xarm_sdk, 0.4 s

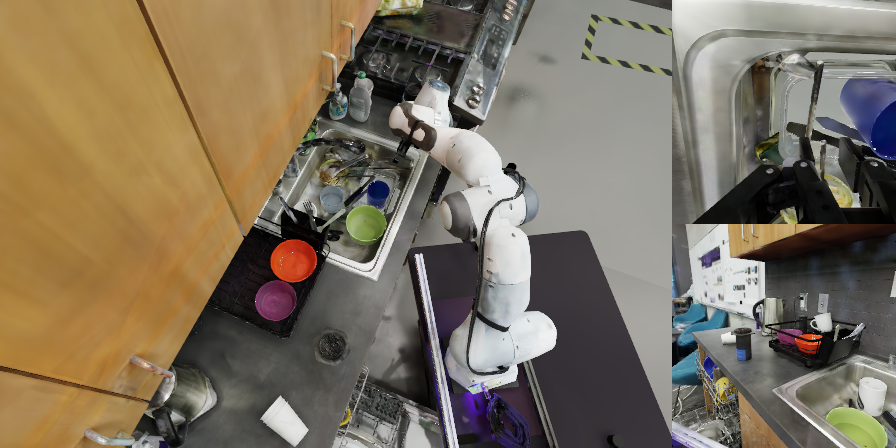R 705 113 181, -4 24 -97, -90 42 14, 26. Camera -182 421 1445, 45 -4 -89, -10 -99 0
arm.set_servo_cartesian([705.1, 112.8, 180.7, 172.0, 11.5, -116.5])
arm.set_gripper_position(248)

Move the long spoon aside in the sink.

arm.set_servo_cartesian([711.0, 133.1, 146.2, 172.0, 11.5, -116.5])
arm.set_gripper_position(255)
